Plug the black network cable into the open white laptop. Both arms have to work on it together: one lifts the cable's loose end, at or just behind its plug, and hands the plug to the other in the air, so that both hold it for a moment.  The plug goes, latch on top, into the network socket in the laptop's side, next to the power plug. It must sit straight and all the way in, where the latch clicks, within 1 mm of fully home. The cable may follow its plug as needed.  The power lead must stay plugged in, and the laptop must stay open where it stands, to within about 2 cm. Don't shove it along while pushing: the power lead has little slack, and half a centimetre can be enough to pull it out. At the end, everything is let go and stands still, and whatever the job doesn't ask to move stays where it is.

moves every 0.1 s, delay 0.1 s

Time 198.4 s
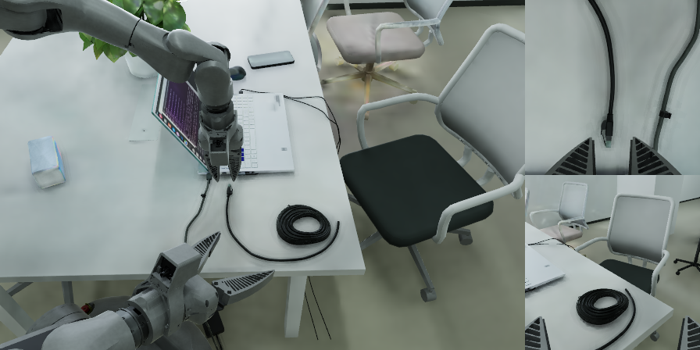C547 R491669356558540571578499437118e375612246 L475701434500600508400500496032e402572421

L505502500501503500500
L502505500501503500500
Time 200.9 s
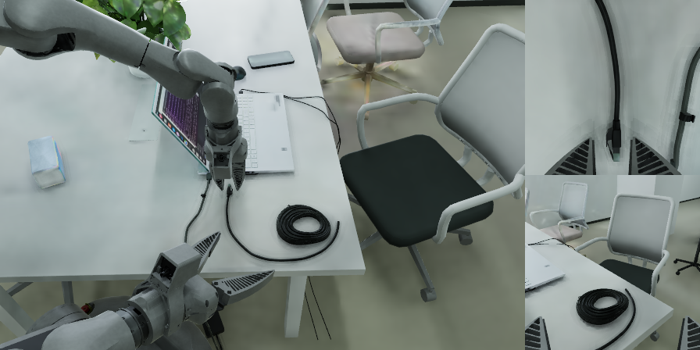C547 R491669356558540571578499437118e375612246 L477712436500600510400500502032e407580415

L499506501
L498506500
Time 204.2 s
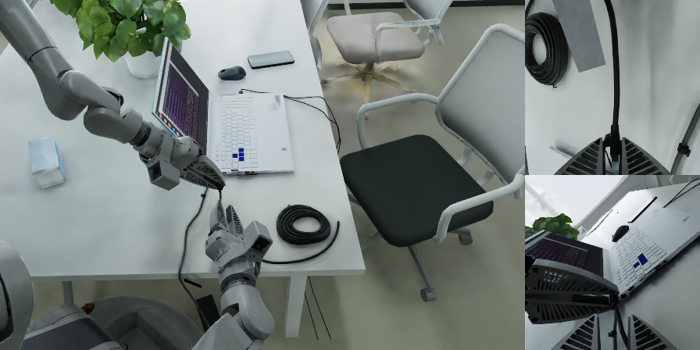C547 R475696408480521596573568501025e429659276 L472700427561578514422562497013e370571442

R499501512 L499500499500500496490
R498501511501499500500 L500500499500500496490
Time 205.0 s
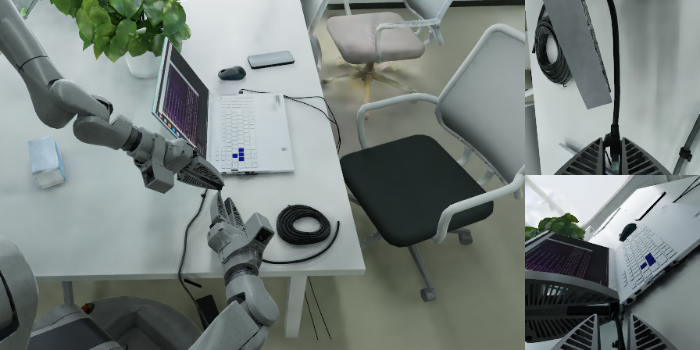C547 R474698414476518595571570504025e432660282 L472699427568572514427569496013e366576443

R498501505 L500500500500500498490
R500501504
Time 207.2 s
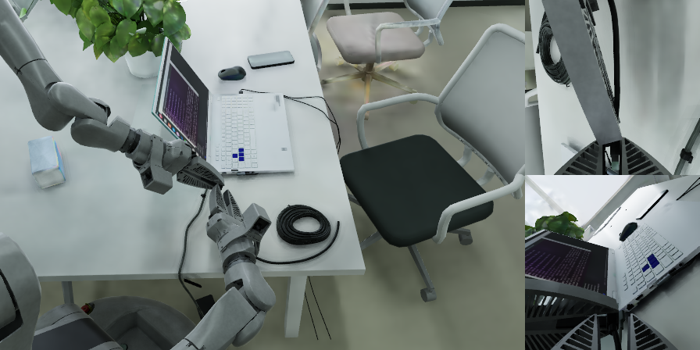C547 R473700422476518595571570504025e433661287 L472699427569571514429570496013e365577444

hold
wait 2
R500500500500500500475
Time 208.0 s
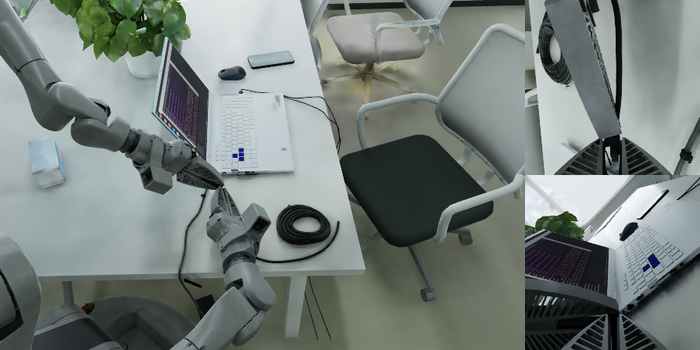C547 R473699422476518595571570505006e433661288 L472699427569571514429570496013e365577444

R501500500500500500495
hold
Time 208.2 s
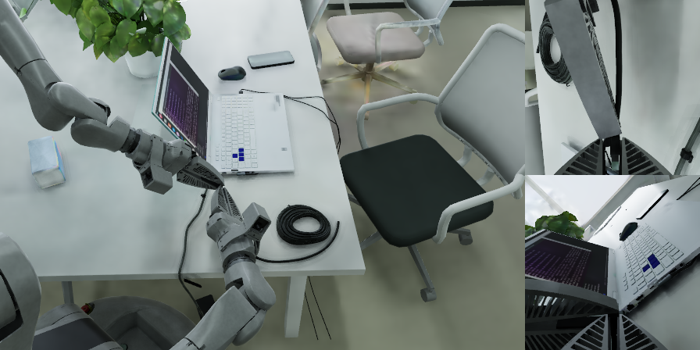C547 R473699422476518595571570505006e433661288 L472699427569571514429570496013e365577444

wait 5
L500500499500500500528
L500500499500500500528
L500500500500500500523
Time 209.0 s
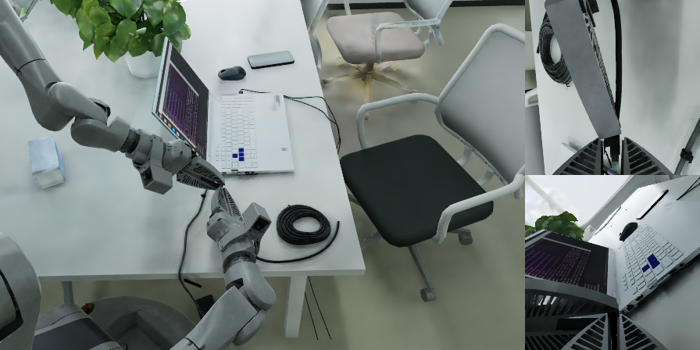C547 R473700422476518595571570504006e433661288 L472699427569571514429570496027e365577444

hold
hold
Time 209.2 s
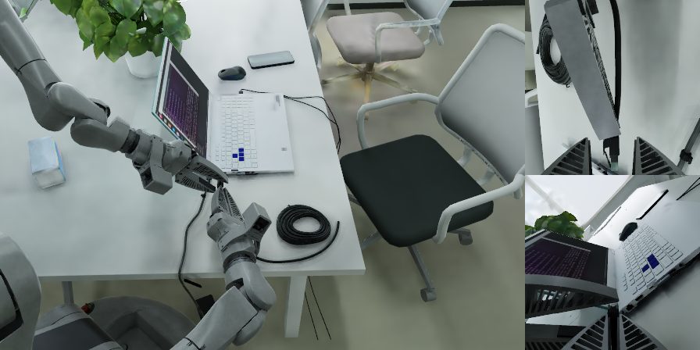C547 R473700422476518595571570504006e433661288 L472699427569571514429570496039e365577444

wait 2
L494494499
L487488498
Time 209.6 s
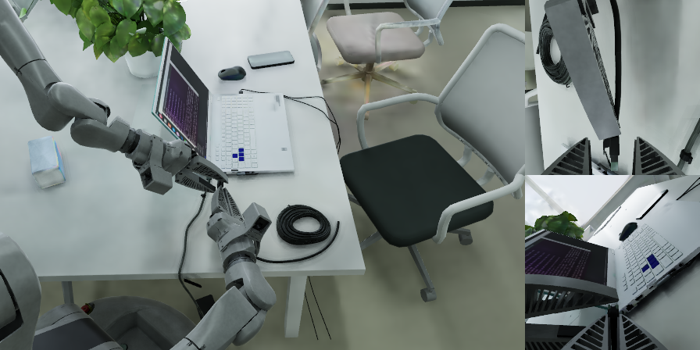C547 R473700422476518595571570504006e433661288 L471699427569571514429570496039e365577444

L480479497
L475474496
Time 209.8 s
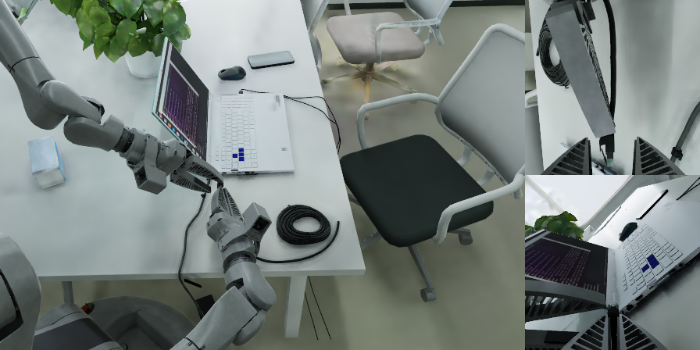C547 R473700422476518595571570504006e433661288 L468697425569571514429570496039e362575444

L480478498
R498502501500500496495 L480478498
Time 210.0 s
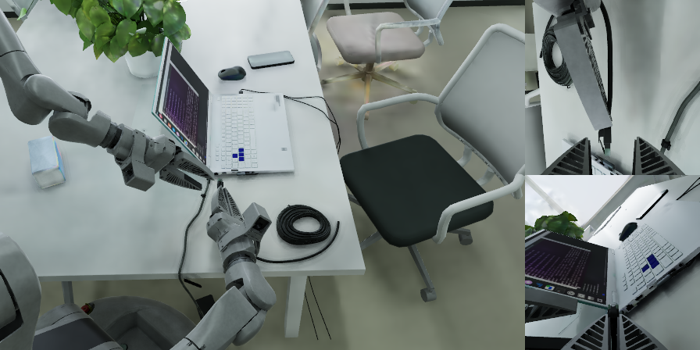C547 R473700422476518595571570504006e433661288 L463693424569571514429570496039e358571445

R497504502500500491495 L475477496
R496504502500500491495 L479479497
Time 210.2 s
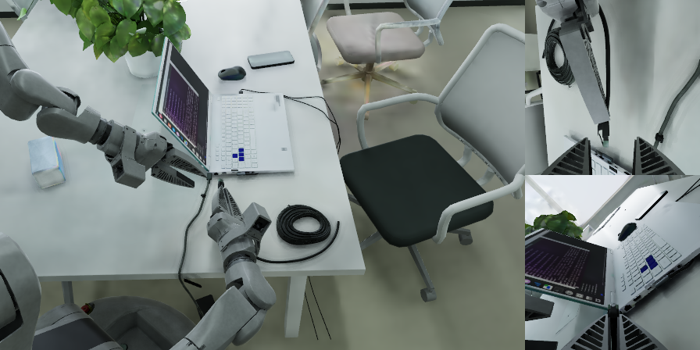C547 R473700422477519595574567504006e433661287 L458690423569571514429570496039e354569445

R496505502500500489495 L480479497
R495507504500499485495 L475478496
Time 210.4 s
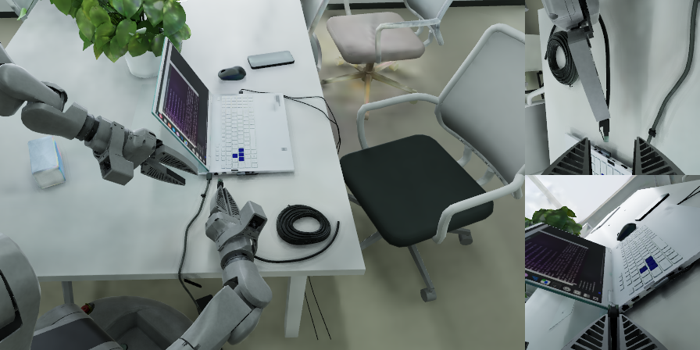C547 R473701423478521595578562504006e432661286 L453686422569571514429570496039e349566445

R495505503501499487495 L480480496e474489497
R495506504501500486495 L485480498e475490496
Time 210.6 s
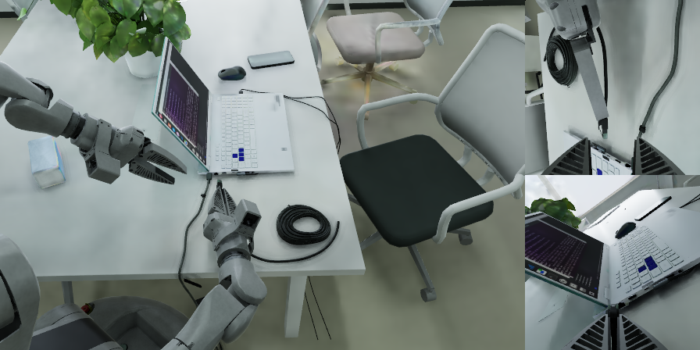C547 R472702424480522595584554505006e431661285 L448683420569571514429570496039e345563444

R494509506501500483495 L481483497
R493509508501499481495 L489487499
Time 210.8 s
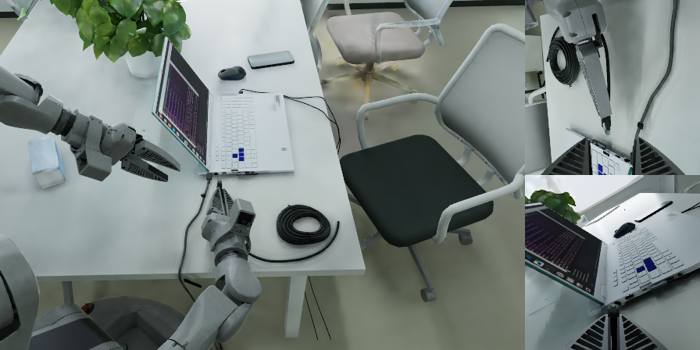C547 R471704425482524595589545505006e430661284 L444680419569571514428570496039e340561444

R494510509501499480495 L500491500
R493512512501500480495 L501497499
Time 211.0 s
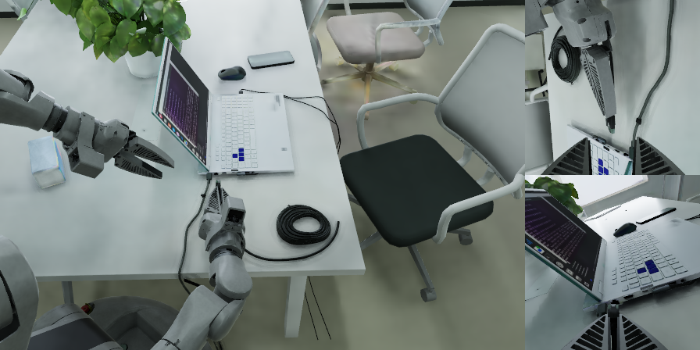C547 R471706427485526596595532506006e428661283 L443678420569571515429570496039e338559443

R493513514501500481495
R495507509501500489495
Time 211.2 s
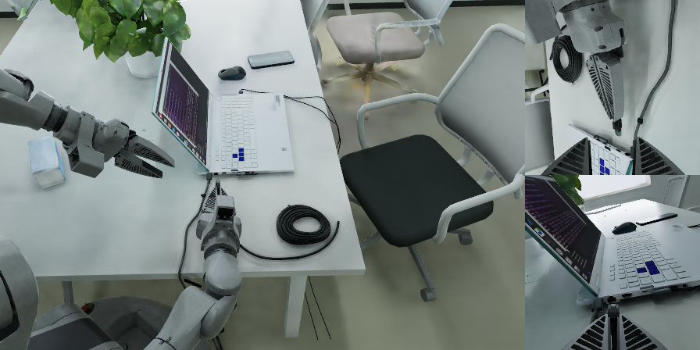C547 R470709429489527596598518506006e427661283 L443678420569571515429570496039e337559443

R497503510501500493495
R497504512501500494495
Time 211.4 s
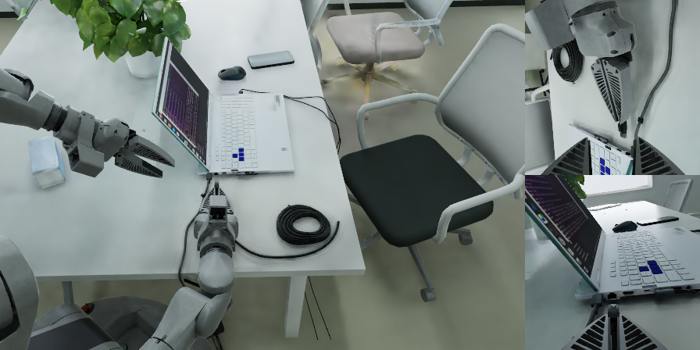C547 R469710430491528596599511506006e427661284 L443677420569571515429570496039e337559443

R496503513501500494495
R497502511501500495495 Le496505501
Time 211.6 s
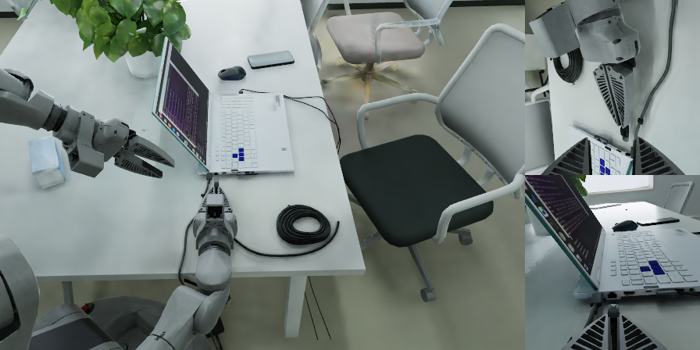C547 R469712433492528596600507506006e427661285 L443677420569571514429570496039e337559443

R497500507500500497495 Le495506501
R498500506
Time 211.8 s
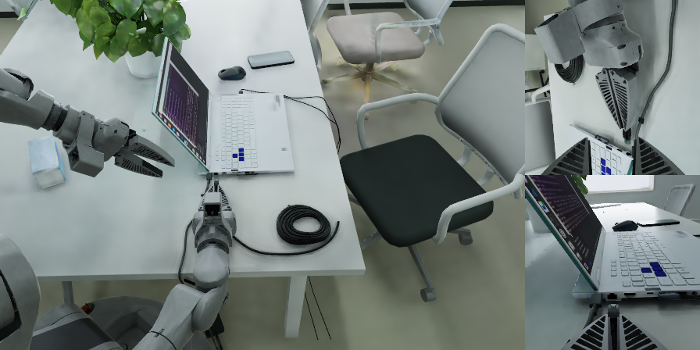C547 R468712434493528596600504506006e427661286 L443677420569571515429570496039e337560443

R498500507500499499495
R497501507
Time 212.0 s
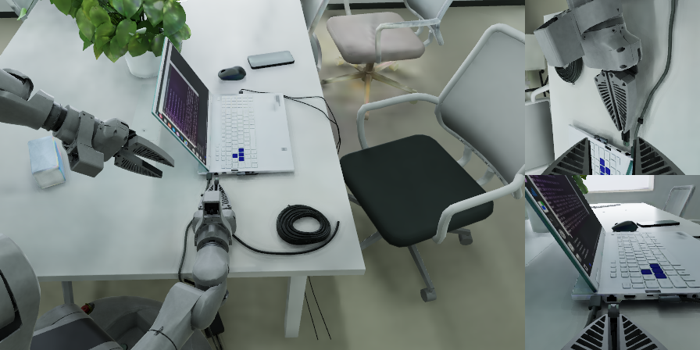C547 R468712435493528596600503506006e427661286 L443677420569571515429570496039e336560443

R497500507501500499495
R497500507
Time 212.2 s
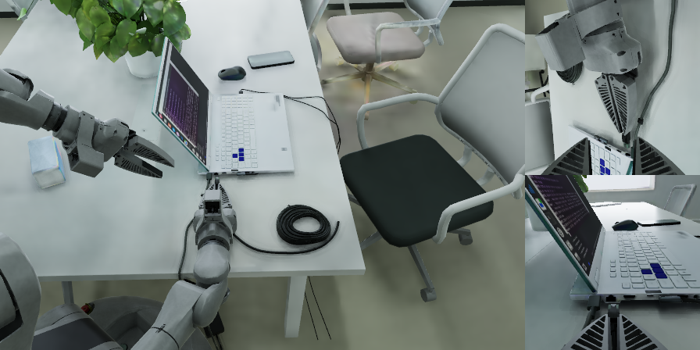C547 R468713436493528596600502507006e427661287 L443677420569571514429570496039e336560443

R497500507
R498499505
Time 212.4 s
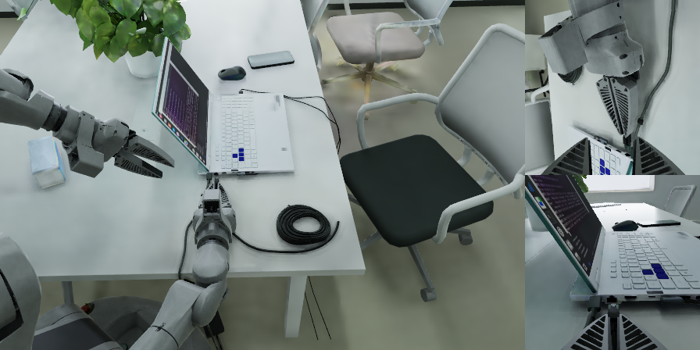C547 R468713437493528596600502506006e427661288 L443677419569571514429570496039e336560443

R498498503
R498498501 Le497504501
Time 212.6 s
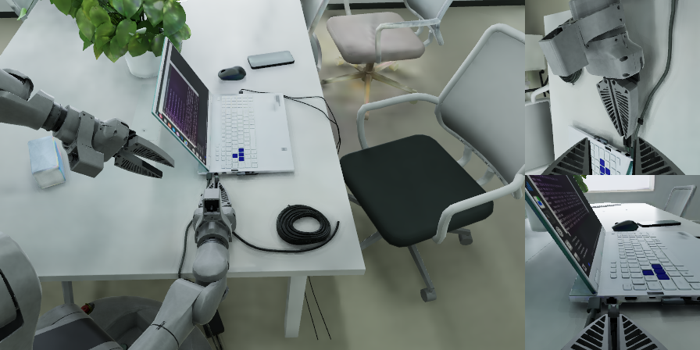C547 R468713438493528596600502506006e427661289 L443677419569571514429570496039e336560443

R497498501 Le497504501
R497498501
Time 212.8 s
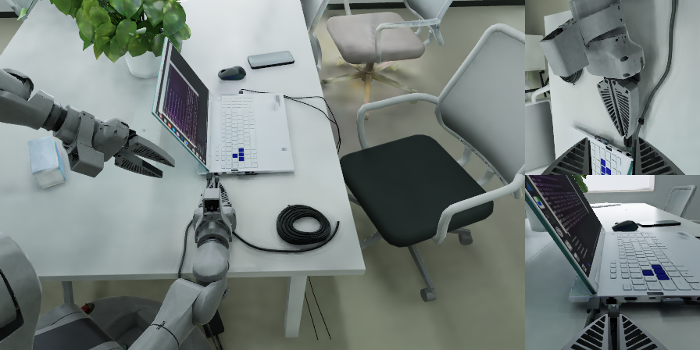C547 R468713438493528596600502506006e427661289 L443677419569571514429570496039e335561443

R498498501
R498499501
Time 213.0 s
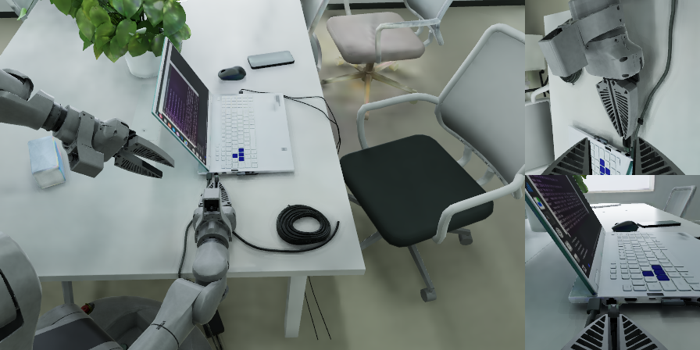C547 R468713438493528596600502506006e427661289 L443677419569571514429570496039e335561443

R498500501
hold
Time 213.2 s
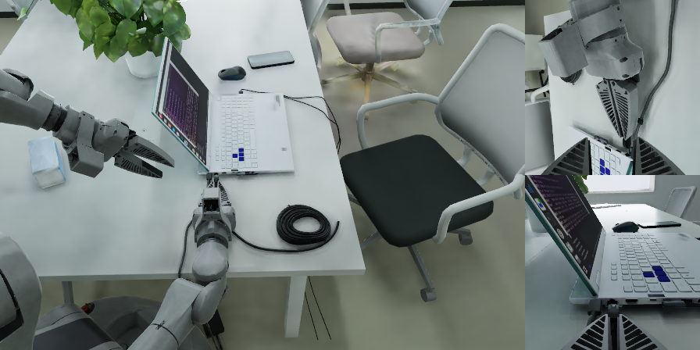C547 R468713438493527596600502507006e427661289 L443677419569571514429570496039e335561443

hold
hold
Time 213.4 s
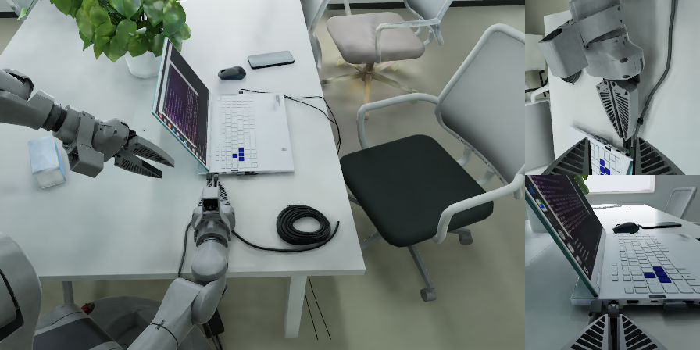C547 R468713438493527596600502507006e427661289 L443677419569571514429570496039e335561443

hold
R499500501
R499499502
R500499503
R500499503
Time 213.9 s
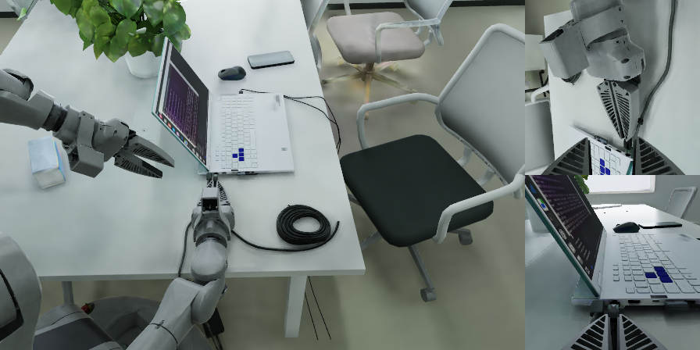C547 R467713439493527596600502507006e427661289 L443677419569571514429570496039e335561443

R501500502
R501501502
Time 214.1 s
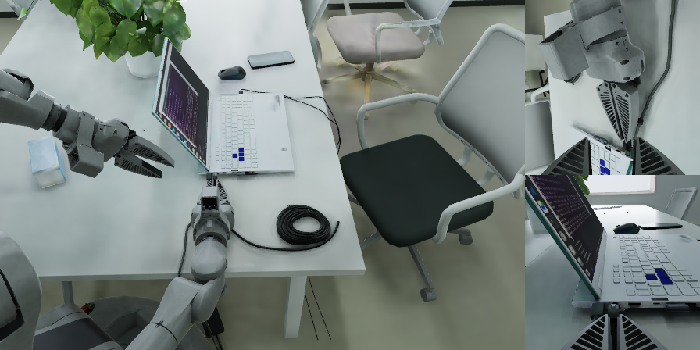C547 R467712439493527596600502507006e427661289 L443677419569571514429570496039e335561443

hold
hold
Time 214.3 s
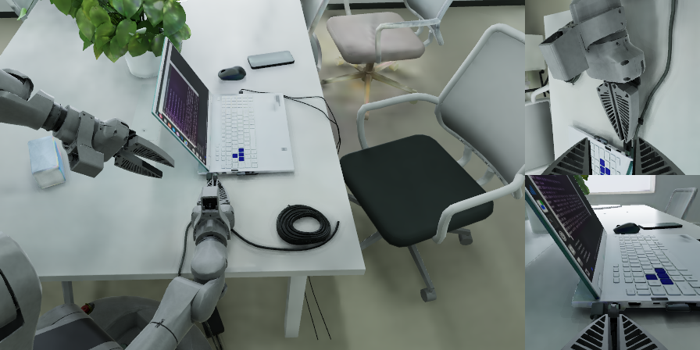C547 R467712439493527596600502507006e427661290 L443677419569571514429570496039e335561443

R501500501
R501500501
R500500502
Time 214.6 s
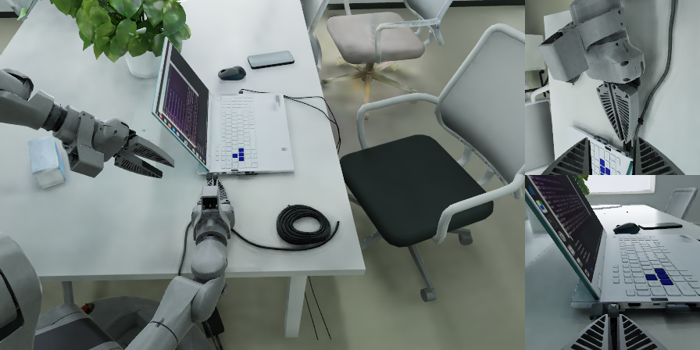C547 R467712439493527596600502507006e427661290 L443677419569571514429570496039e335561443

hold
hold
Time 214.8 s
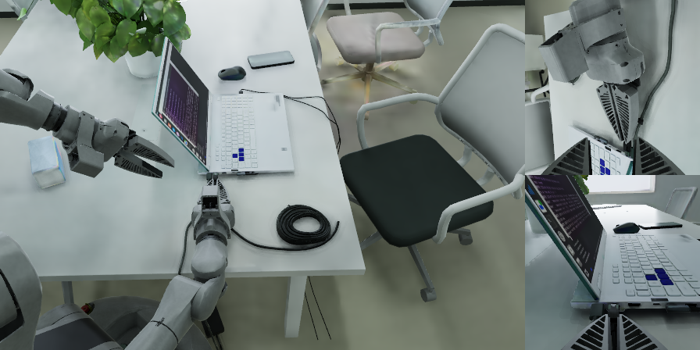C547 R467712440493527596600502507006e427661290 L443677419569571514429570496039e335561443

hold
R500501501
hold
R500500501
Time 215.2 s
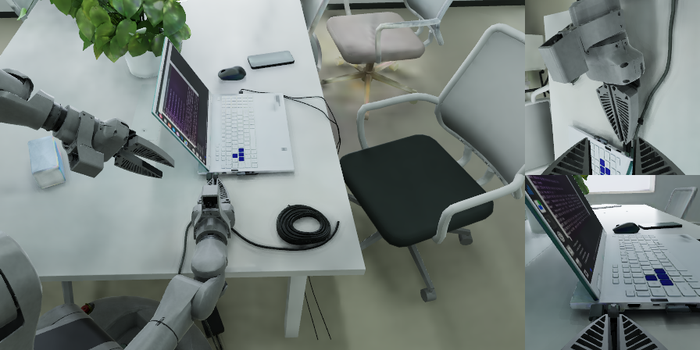C547 R467712440493527596600502506006e427661290 L443677419569571514429570496039e335561443

R500500501
R499500502
R499500502
hold
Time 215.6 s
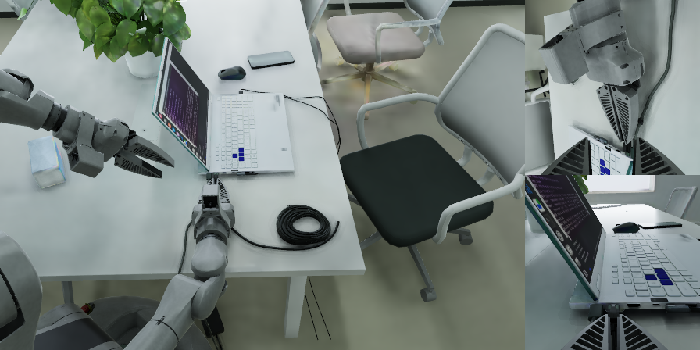C547 R467713440493527596600502506006e427661291 L443677419569571514429570496039e335561443

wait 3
R500499501
R500499501
R500499502
R500499502
R499499503
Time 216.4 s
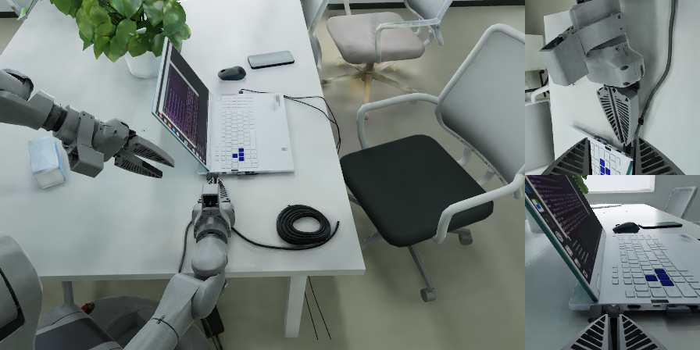C547 R467713441493528596600502506006e427661291 L443677419569571514429570496039e335561443

R499499503
R500499503
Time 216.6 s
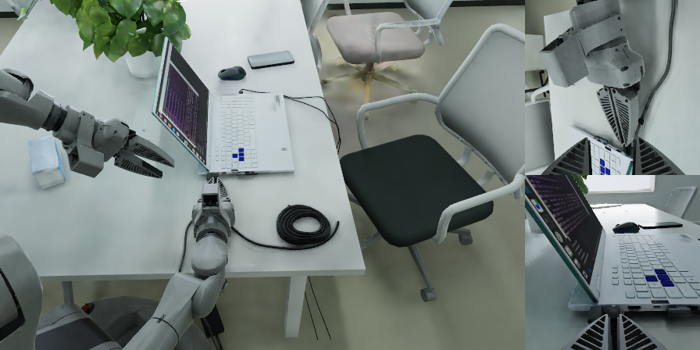C547 R467713441493528596600502506006e427661291 L443677419569571514429570496039e335561443

R500499502
R500499502
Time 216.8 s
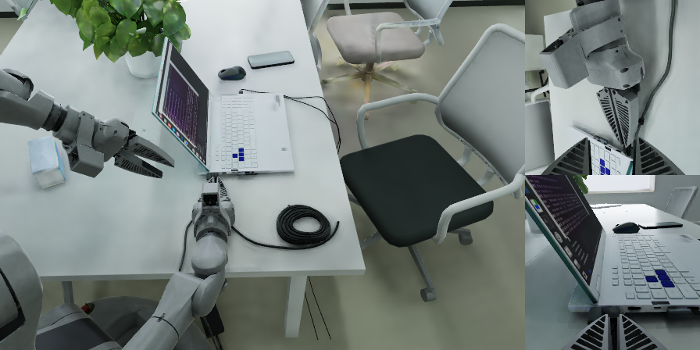C547 R467713442493528596600502506006e427661292 L443677419569571514429570496039e335561443

R500499503
R499499503
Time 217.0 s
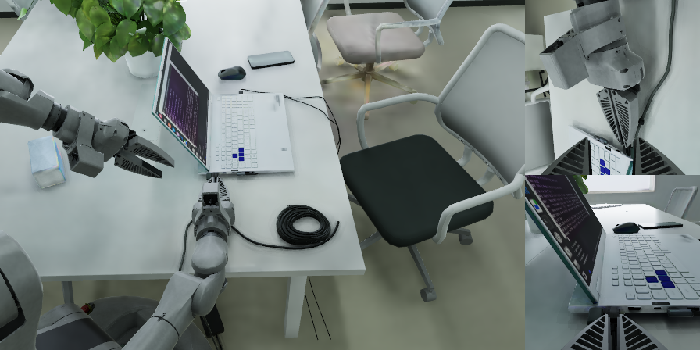C547 R467713442493528596600502506006e427661292 L443677419569571514429570496039e335561443

R500499502
R500499502
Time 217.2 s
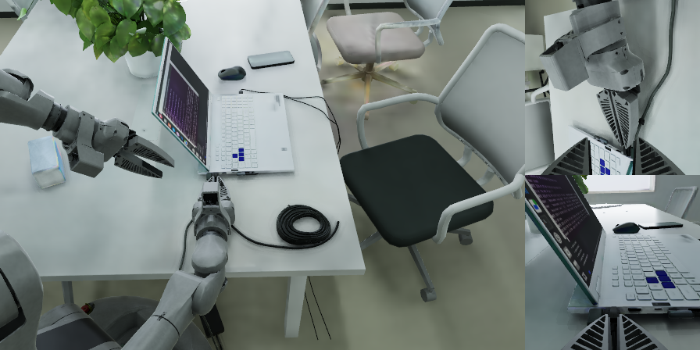C547 R467713442493528596600502506006e427661292 L443677419569571514429570496039e335561443

R500499502
R500499502
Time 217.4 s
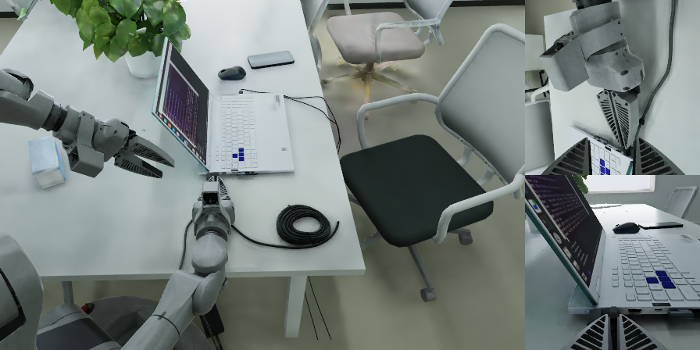C547 R467713443493528596600502506006e427661293 L443677419569571514429570496039e335561443

R500499502
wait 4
R500499499500500499514
R501499498500500499505
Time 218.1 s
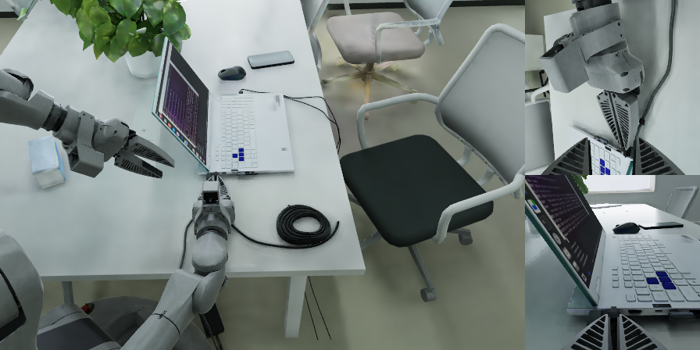C547 R467713443493528596600502507006e428662293 L443677419569571514429570496039e335561443

R501498496
R499499493
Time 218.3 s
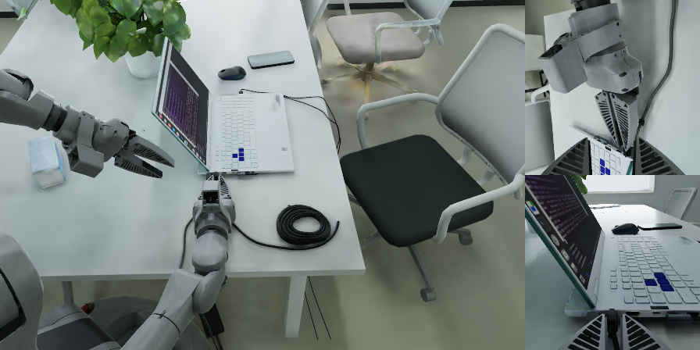C547 R468712443494527596600501506011e428662293 L443677419569571514429570496039e335561443

R500499486
R501498481
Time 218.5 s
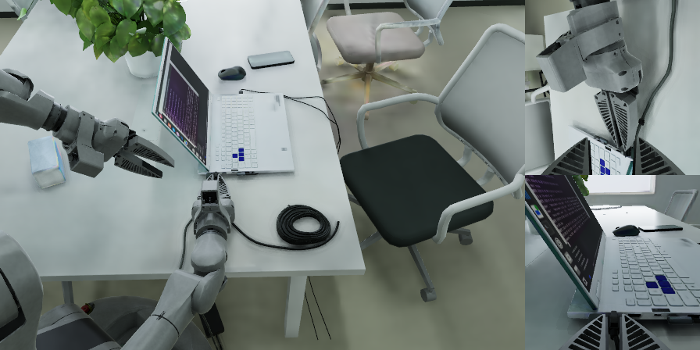C547 R467711442493527596600500507010e427661291 L443677419569571514429570496039e335561443

R503496472
R505493465
